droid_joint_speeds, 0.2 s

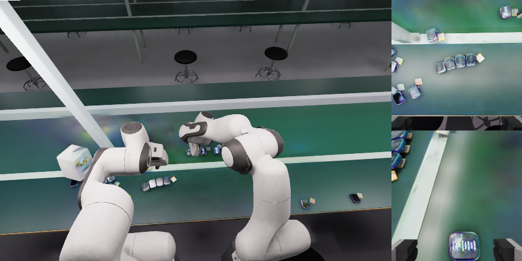R joints 8 36 15 -109 24 145 -55, 580 40 92, -7 38 -92, 98 17 0, 69. L joints 1 -39 -1 -158 1 119 45, 329 233 314, 0 2 -100, -1 -100 -2, 78. Camera -113 35 1107, 63 -3 -78, -6 -100 -1

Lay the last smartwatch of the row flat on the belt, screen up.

done
